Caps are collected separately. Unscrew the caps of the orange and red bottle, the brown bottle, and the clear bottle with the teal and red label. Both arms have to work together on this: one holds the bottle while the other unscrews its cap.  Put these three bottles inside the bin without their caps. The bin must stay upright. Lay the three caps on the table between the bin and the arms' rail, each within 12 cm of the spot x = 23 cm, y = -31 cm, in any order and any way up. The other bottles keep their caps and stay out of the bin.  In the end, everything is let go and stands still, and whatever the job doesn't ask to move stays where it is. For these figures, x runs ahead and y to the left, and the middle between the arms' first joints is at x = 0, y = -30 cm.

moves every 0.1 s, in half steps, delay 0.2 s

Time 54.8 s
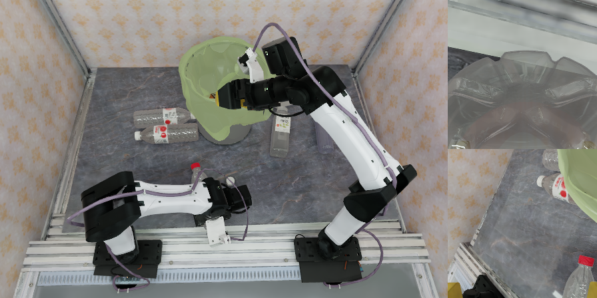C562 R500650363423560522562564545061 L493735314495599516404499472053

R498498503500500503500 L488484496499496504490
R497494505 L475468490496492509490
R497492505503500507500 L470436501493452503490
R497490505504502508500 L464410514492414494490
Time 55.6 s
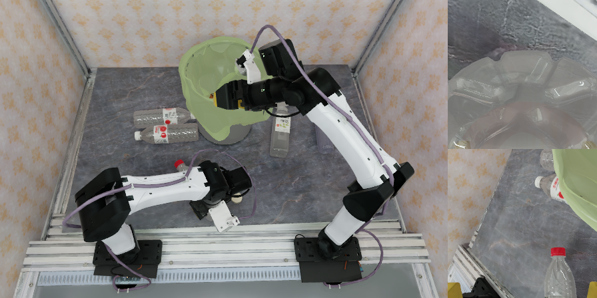C562 R498653365423559523562565544061 L491720322496599510430504429053

R502464490506500512500 L447420534472350481490
R502462490508500513500 L452422534469350478490
R505462489508500513500 L458422536466350476490
R506460487508500513500 L462426537462350474490
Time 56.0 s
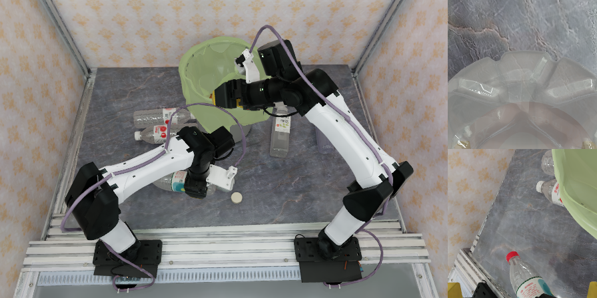C562 R497653366422558524562566543061 L484709335503600500500500400053

R506456487510498514500 L466430538457352470490
R506454487509498516500 L468436539451354468490
R505456486509498516500 L472440544446354465490
R504456483509498516500 L475442550444356461490
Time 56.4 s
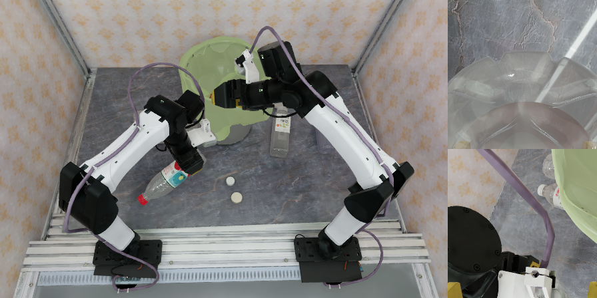C562 R497653367421556525561566544061 L475697347522598496568482429053

R503456482509498516500 L477438554442358457490
R504454483509498516500 L476434559443360453490
R503454485510498514500 L475432563443362448490
R504454483510496514500 L473430567443366446490
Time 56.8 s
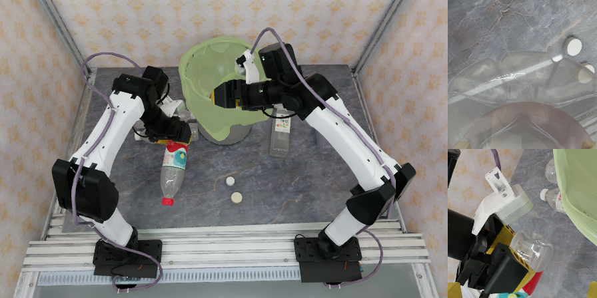C562 R497653367420554526560567544061 L467689359542591500591458498053

R504456483510496514500 L474432569446374445490
R504458483508496513500 L472432575450380443490
R505458482507496515500 L471436573455392446490
R504458481507496515500 L469436576462400449490
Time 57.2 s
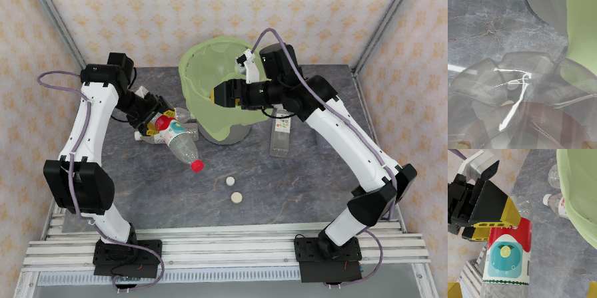C562 R496652367419552527558568544061 L459681368558580513557449564053

R507460480506496512500 L478446563474424460490
R507458480506496512500 L483456549486446468490
R504462483508496510500 L495468531495470479490
R504474488504498508500 L501474523502484487490
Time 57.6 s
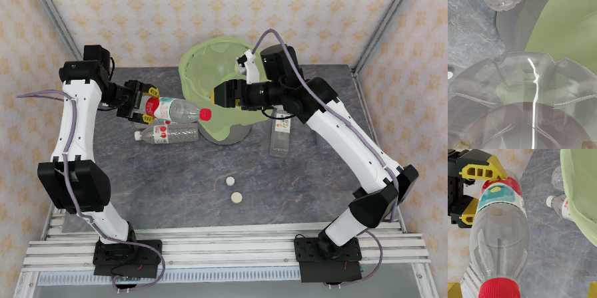C562 R496650366417549527556569545061 L453675376563573526514456589053

R501492496 L507478517507494490490
R499508502 L507480515509498491490
R498514503 L507480515509500494490
R498510503 L506482512509500494490
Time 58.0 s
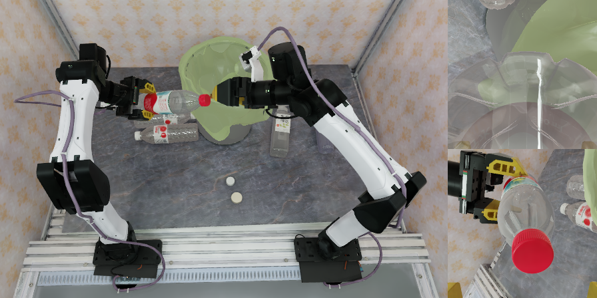C562 R497646364415545528552570548061 L452674377564572528507459591053

R499508504 L505484511508500496490
R499506504 L504490508507500497490
R499506504 L502494504
R498506503 L502496501
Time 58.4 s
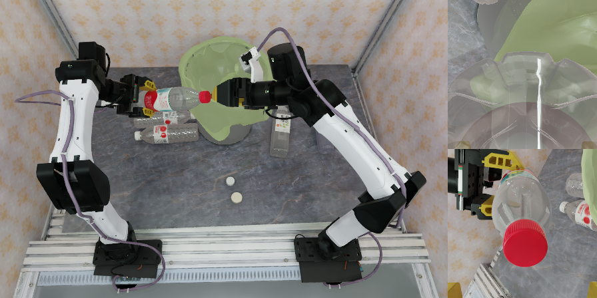C562 R497646364415545528553570548061 L453672379565570531505456590053

R498506503
R498506503
R499506504 L501500496
R499506504 L501500496
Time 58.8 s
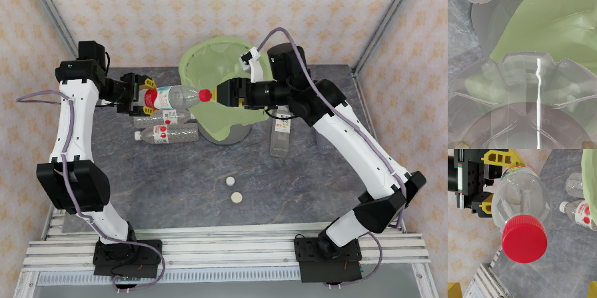C562 R497646364415545528553570548061 L453672379565569531505455589053

R498506503 L501500496
R499504502 L501500496
hold
hold
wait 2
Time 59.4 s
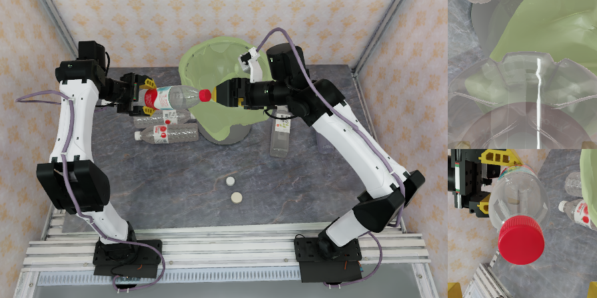C562 R496647365415545527553570547061 L453672379565569531505455589053

R490504508500500497500
R479506512
R469508517
R462504515501498498500
R465494512
R468488512506500502500
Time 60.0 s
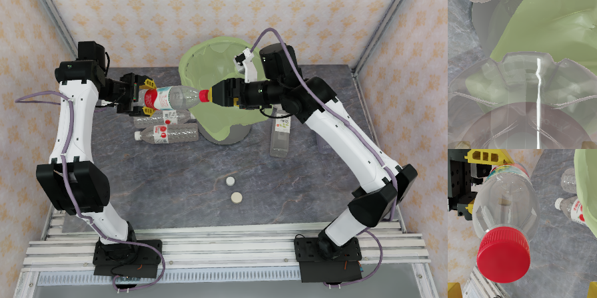C562 R493652367416549525554570546061 L453672379565569532505454589053

R477486508506502502500
R483480507508502503500
R490476508507502505500
R493474507508502506500
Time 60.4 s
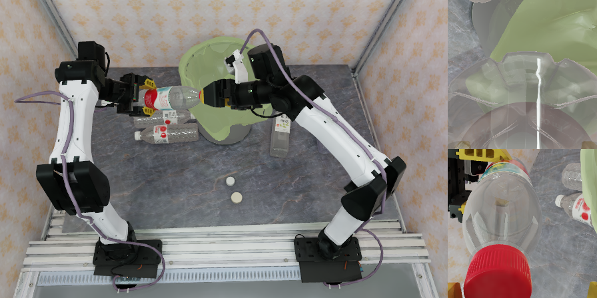C562 R489654368417550524555570545061 L453672379565569532505454589053

R494474505508502506500
R494476505508502506500
R495476504507502505500
R496478502505502503500
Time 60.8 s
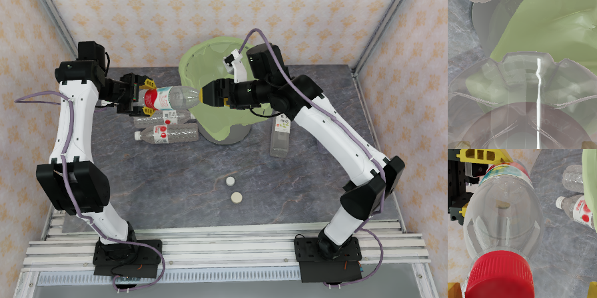C562 R489653369416549524555570546061 L453672379565569532505454589053

R496482502
R497494500
hold
R500506500
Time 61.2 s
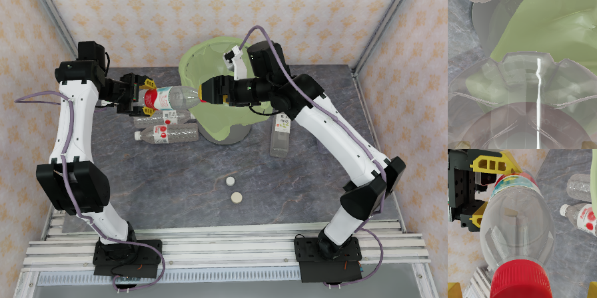C562 R488650369416547526554570547061 L453672379565569532505454589053

R500506500
R500506500
R500506500
R500504500
R500504500
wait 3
R501502498500500500460
R501502498500500500460
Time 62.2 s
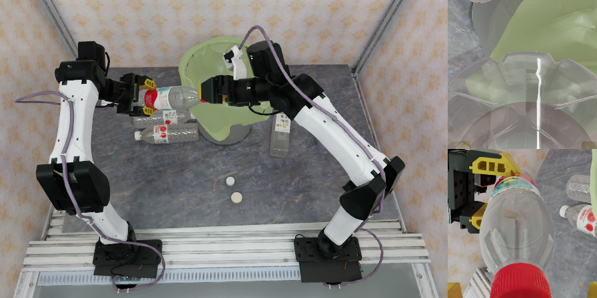C562 R488650369416547526554570547061 L453672379565569532505454589053

R501502498500500500460
R501502498500500500471
R501502498500500500471
R501502498500500500471
